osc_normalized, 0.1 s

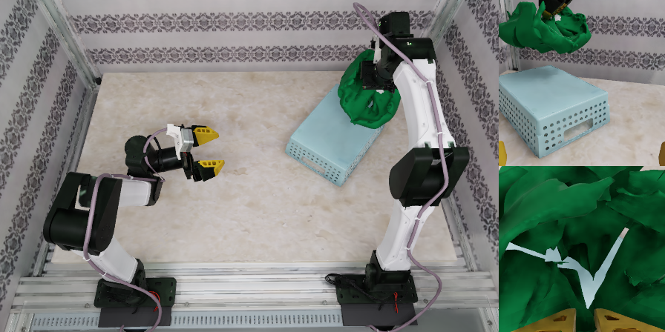R 476 -324 254, 49 -13 -86, -11 -99 9, 9. L 302 91 213, 20 -98 4, -98 -20 2, 77. Camera -165 11 944, 50 0 -87, -1 -100 -1

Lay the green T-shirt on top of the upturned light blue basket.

[0.043, 0.025, -0.061, 0.005, 0.030, -0.006, 1.00, 0.000, 0.000, 0.000, 0.000, 0.000, 0.000, -0.69]
